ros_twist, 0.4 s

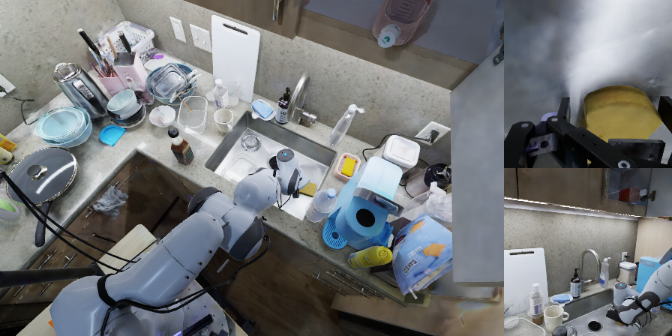R 754 -59 -149, 19 -26 -95, 84 54 2, 88. Camera 247 -162 971, 35 29 -89, 64 -77 1

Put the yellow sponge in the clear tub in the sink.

twist: {linear: {x: 0.013, y: -0.007, z: 0.005}, angular: {x: 0.11, y: 0.00, z: -0.23}}
gripper: {position: 0.087}
